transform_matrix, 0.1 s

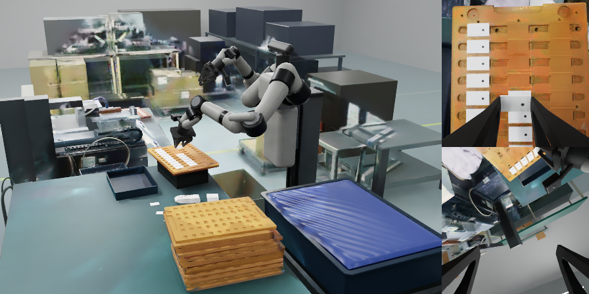R 278 -253 404, 76 3 -65, 31 86 40, 89. L 433 -107 154, 9 -49 -87, -99 -13 -3, 34. Camera 923 1758 846, -33 -88 -34, -94 35 0
right matrix: -0.572 0.307 0.761 0.278 0.501 0.865 0.028 -0.253 -0.649 0.397 -0.648 0.404; gripper: 0.089
left matrix: 0.100 -0.991 0.094 0.433 -0.861 -0.133 -0.491 -0.107 0.498 -0.032 -0.866 0.154; gripper: 0.034

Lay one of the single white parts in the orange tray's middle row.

left matrix: 0.100 -0.989 0.106 0.438 -0.867 -0.139 -0.478 -0.129 0.488 -0.044 -0.872 0.142; gripper: 0.031
